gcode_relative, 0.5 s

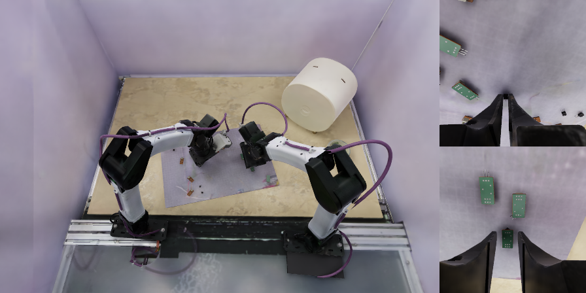R 281 -89 25, 34 15 -93, 34 -94 -3, 25. L 273 117 19, 10 -15 -98, -83 -56 0, 5. Camera -139 -23 915, 48 7 -87, 8 -100 -3

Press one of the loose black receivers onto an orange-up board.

T1 G91 G1 X-1.8 Y-2.7 Z22.3 A0.0 B0.0 C0.0 S25.5
T2 G91 G1 X3.4 Y-3.2 Z20.8 A0.0 B0.0 C-0.2 S2.0
